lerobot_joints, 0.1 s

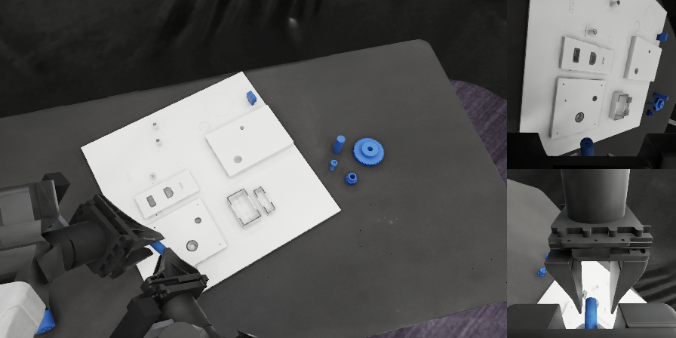R joints 58 107 51 42 38 -30, 346 81 103, 92 33 -19, 38 -69 62, 12. L joints -6 101 78 -40 31 -41, 367 99 122, 33 -55 -77, 34 -69 64, 34. Camera 159 -2 780, 40 -13 -91, -29 -96 1
{"right_j1.pos": 58.4, "right_j2.pos": 106.9, "right_j3.pos": 51.0, "right_j4.pos": 41.8, "right_j5.pos": 37.9, "right_j6.pos": -30.3, "right_grip.pos": 16, "left_j1.pos": -6.1, "left_j2.pos": 101.2, "left_j3.pos": 77.6, "left_j4.pos": -40.2, "left_j5.pos": 30.6, "left_j6.pos": -40.6, "left_grip.pos": 46}

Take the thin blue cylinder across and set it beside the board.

{"right_j1.pos": 58.4, "right_j2.pos": 106.9, "right_j3.pos": 51.0, "right_j4.pos": 41.8, "right_j5.pos": 37.9, "right_j6.pos": -30.3, "right_grip.pos": 0, "left_j1.pos": -6.8, "left_j2.pos": 103.1, "left_j3.pos": 77.5, "left_j4.pos": -40.0, "left_j5.pos": 30.3, "left_j6.pos": -41.9, "left_grip.pos": 46}
